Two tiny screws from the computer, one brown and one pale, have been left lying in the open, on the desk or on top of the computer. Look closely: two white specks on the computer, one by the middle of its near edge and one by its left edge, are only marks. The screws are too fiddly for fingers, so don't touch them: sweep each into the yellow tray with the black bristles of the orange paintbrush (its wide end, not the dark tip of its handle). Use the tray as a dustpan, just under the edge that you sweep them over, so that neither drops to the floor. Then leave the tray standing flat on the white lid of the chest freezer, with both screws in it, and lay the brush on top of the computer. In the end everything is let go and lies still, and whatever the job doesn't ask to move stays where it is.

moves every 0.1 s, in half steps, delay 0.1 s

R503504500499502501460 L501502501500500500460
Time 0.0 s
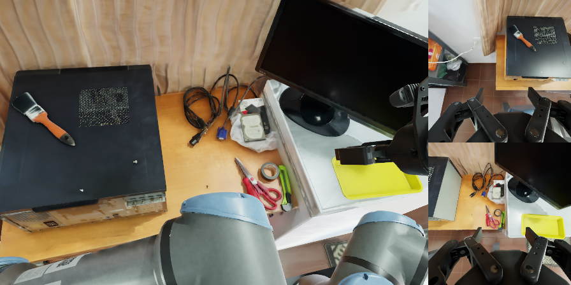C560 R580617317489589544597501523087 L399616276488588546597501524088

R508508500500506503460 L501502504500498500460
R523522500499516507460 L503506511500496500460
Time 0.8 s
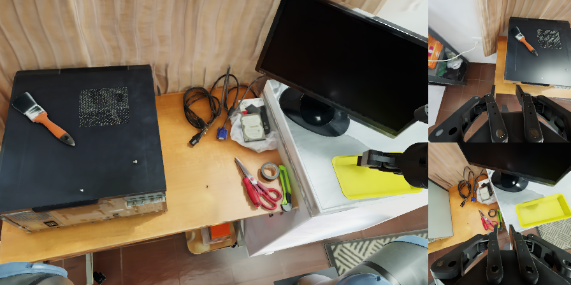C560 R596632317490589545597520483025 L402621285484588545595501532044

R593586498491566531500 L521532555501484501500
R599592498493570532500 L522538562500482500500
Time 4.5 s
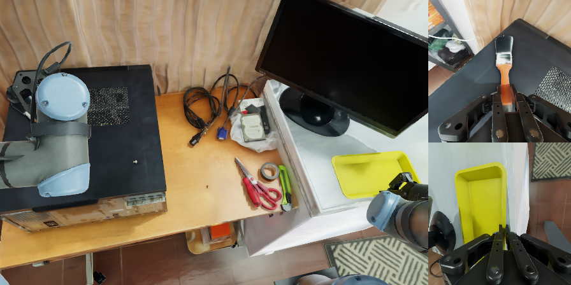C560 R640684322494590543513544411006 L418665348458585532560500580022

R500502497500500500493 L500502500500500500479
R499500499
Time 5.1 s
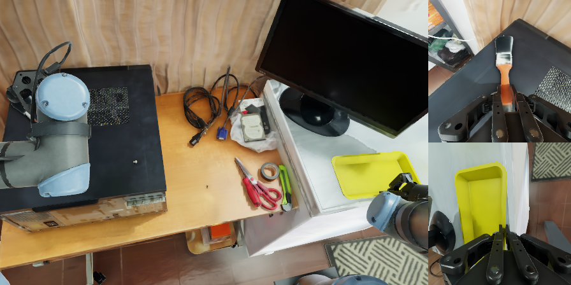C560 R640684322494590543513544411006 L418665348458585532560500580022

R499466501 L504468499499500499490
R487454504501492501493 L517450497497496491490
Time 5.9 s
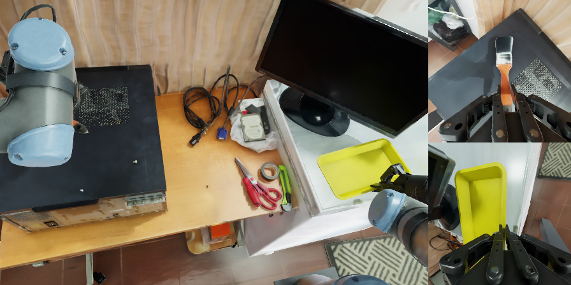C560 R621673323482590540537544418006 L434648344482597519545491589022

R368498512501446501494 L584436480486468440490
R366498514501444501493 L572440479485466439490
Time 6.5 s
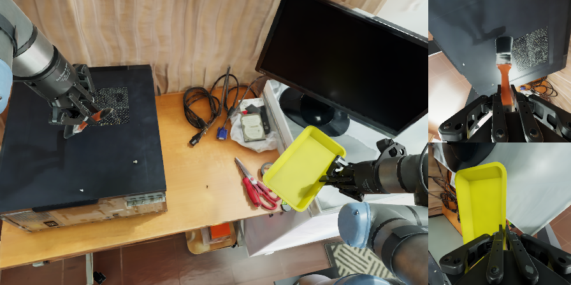C560 R585673326463589526571545446006 L453634338535593507508490599022

R357498523501444501493 L537464475486466440490
R354496523501446501493 L529476472488468442490
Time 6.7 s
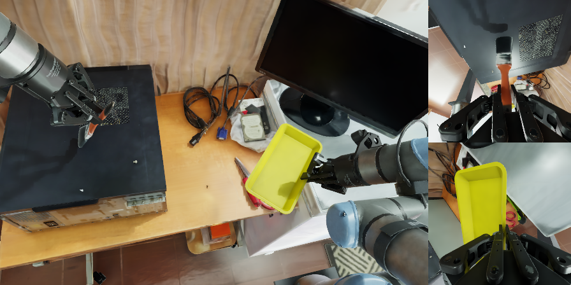C560 R572674328459589519580545460006 L456630336552585507496494600022

R353496524503446503493 L527482471488470445490
R350496524503446503493 L520490475489476455490
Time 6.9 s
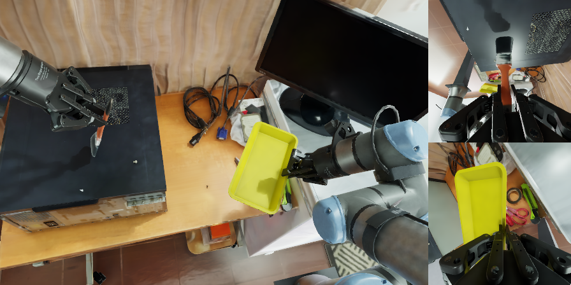C560 R559674330456589512585546474006 L459629333566575510485500599022

R348496526503444503493 L516492479492480463490
R353498524501448501493 L507496487496488479490
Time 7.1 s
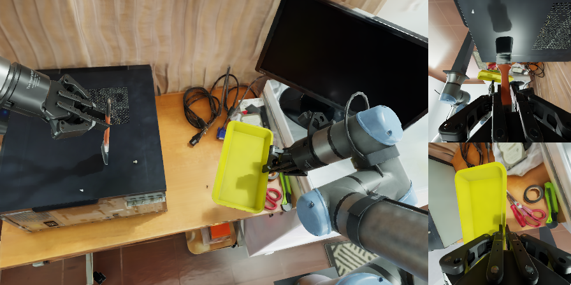C560 R545673332454589505588547489006 L461628331574567512479506598022

R360498523501450501493 L504498490497492486490
R385498517501462501493
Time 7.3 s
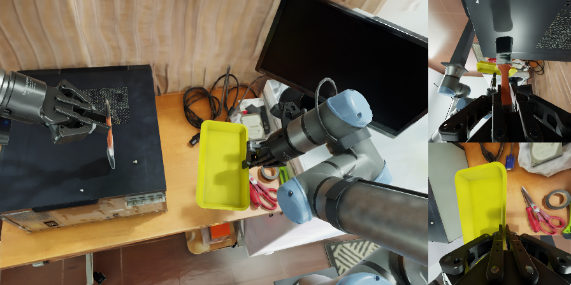C560 R533674334453588498588547503006 L461628330576563513477508597022

R407498513501468501493
R442498507500480500493
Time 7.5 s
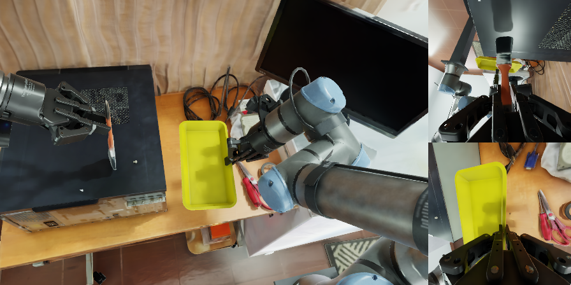C560 R524674335453588493587547513006 L461628330577562513476509597022

R462498507500486500493
R486496503
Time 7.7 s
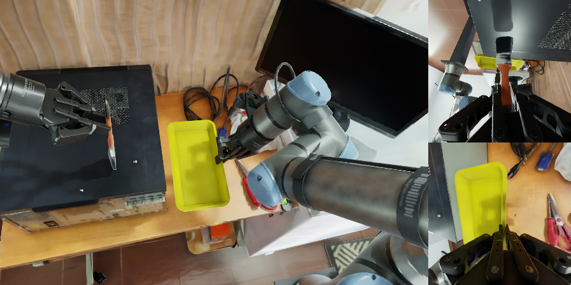C560 R520674335454588491587547517006 L461628330577562513476508597022

R491496503
R497496500
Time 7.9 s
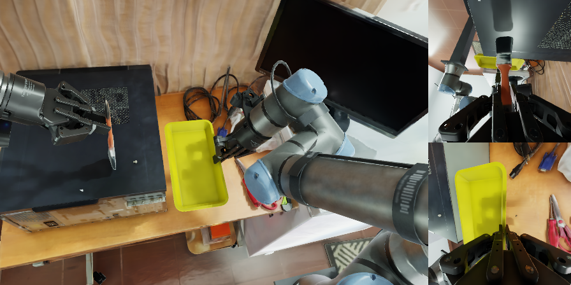C560 R520674336454588490587547518006 L461628330577562514476508597022

R496498501
R496498501
R496498501
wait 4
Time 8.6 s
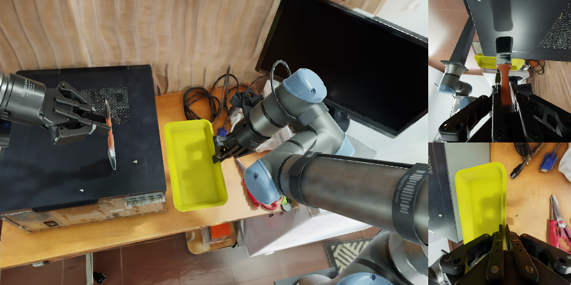C560 R519673336454588490586547518006 L461628330577562514476508597022

R497498500 L501502501
R496498499 L504504501501500501490
R489498497 L514510503501502504490
R486498497 L523514503
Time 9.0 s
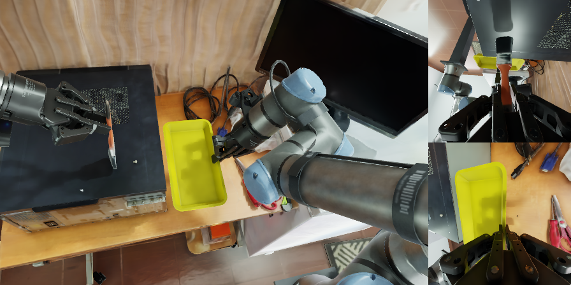C560 R518673335454588490586547518006 L462629330577563514476507597022

R486500497499502501493 L537514506500502506490
R492500497 L547514507
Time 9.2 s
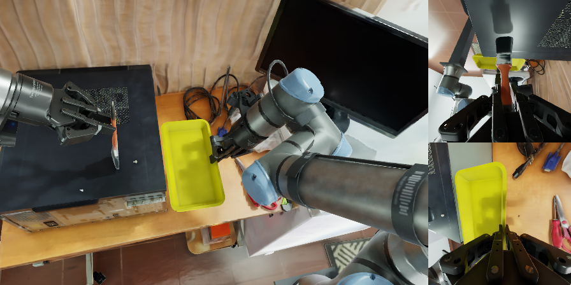C560 R517673335454588490586547518006 L465630330576564514477507597022

R496502499 L562510512
L571506512
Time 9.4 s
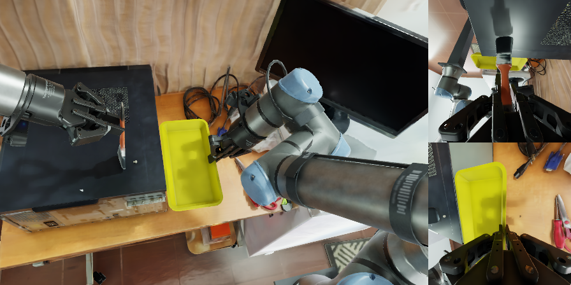C560 R516673335453588490586548517006 L470631331575565514477506597022

L576504515
L576502515
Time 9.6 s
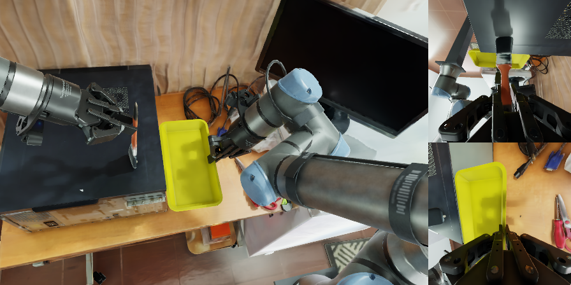C560 R516673335453588490586548517006 L477631333575565514477506597022

L576504515
L578502513
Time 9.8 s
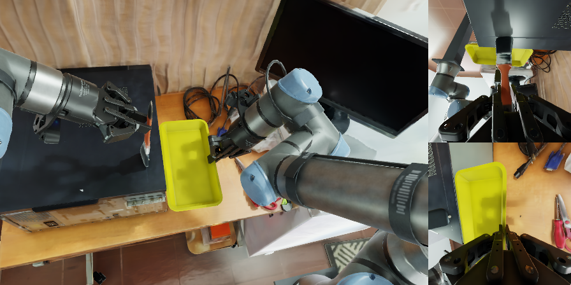C560 R516673335453588490586548517006 L483631334575565514477506597022

L575498513
L569492513
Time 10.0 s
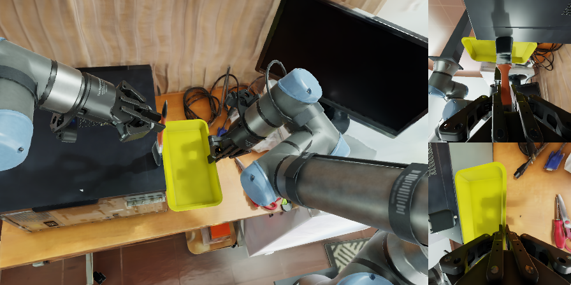C560 R516673335453588490586548517006 L490631335575565513477506597022

L551476512
L537464509
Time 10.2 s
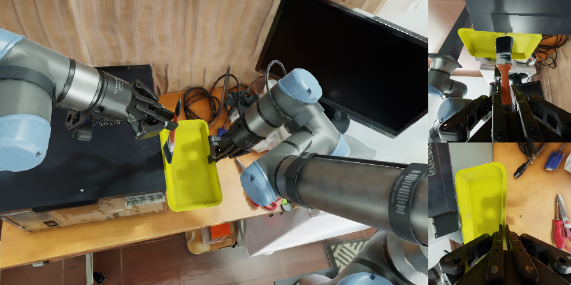C560 R516673335453588490586548517006 L496630336575565513477507597022

L520464506
L511474503
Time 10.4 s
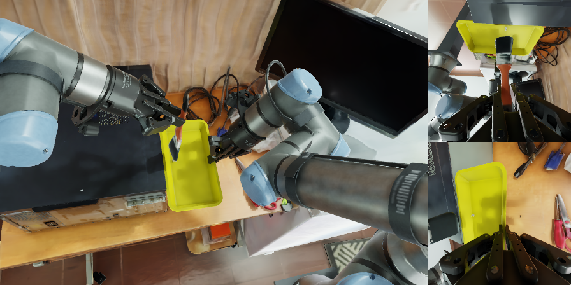C560 R516673335453588490586548517006 L498626337575565513477507597022

L503488500
L500494500
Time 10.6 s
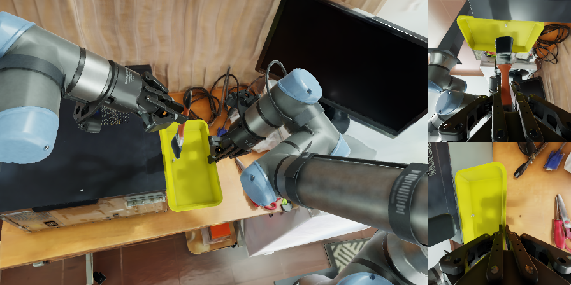C560 R516673335453588490586548517006 L498625337575565513477507597022

hold
hold
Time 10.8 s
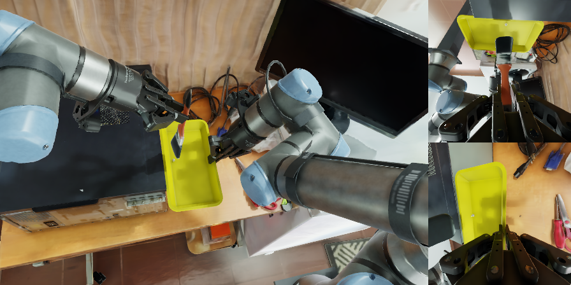C560 R516673335453588490586548517006 L498625337575565513477507597022

hold
R504500501
R507500501
R520500503
R531498503500502500493
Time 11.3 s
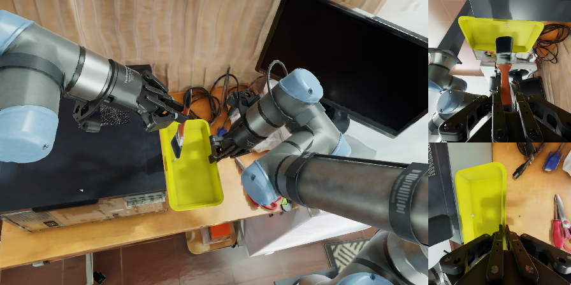C560 R517673335453588490586548517006 L498625337575565513477507597022

R547498507500512500493
R552498508500520500493
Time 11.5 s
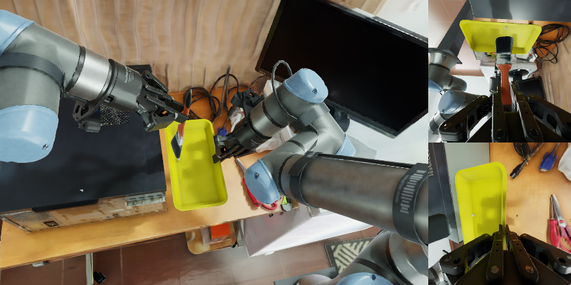C560 R521673336453588491587548515006 L498625337575565513477507597022

R555498508500536500493
R552496505501546499493
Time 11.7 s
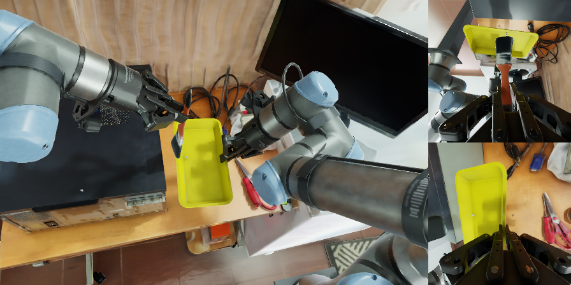C560 R526673337453588495588547507006 L498625337575565513477507597022

R547494502500560497493
R540494500500566497493
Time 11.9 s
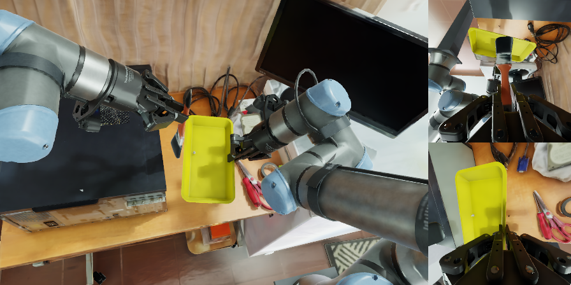C560 R531673337454588504588547492006 L498625337575565513477507597022

R531494500499570499493
R527496502500568500493
